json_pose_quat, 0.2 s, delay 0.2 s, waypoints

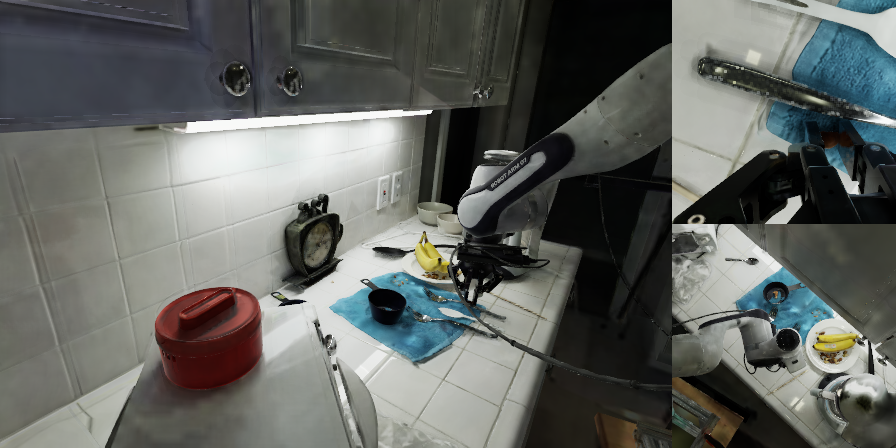R 437 -354 15, 1 0 -100, 97 23 1, 14. Camera 395 525 506, 41 -85 -34, -90 -44 2
{"arm": {"position": [0.437, -0.354, 0.015], "rotation": [0.001, 0.620, 0.784, 0.004], "gripper": 0.014}}

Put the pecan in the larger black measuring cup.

{"arm": {"position": [0.439, -0.357, 0.015], "rotation": [0.001, 0.621, 0.784, 0.002], "gripper": 0.000}}
